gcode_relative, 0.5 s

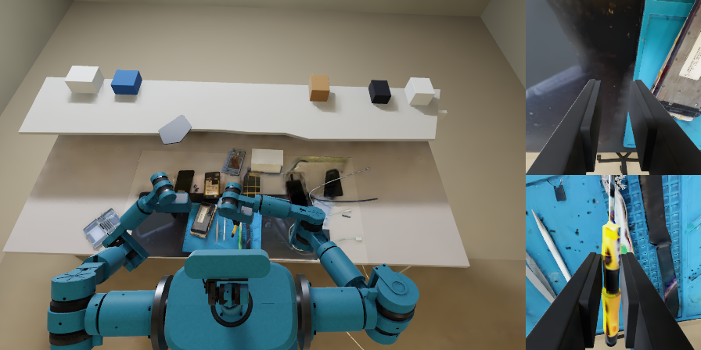R 413 21 67, 0 0 -100, -29 -96 0, 12. L 440 273 89, 0 -1 -100, 0 -100 1, 18. Camera -117 -45 1299, 53 -3 -85, -2 -100 3

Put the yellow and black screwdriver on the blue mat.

T1 G91 G1 X-5.2 Y15.3 Z-42.3 A0.1 B-0.2 C15.1 S0.0
T2 G91 G1 X0.0 Y0.0 Z0.0 A0.0 B0.0 C0.0 S16.7
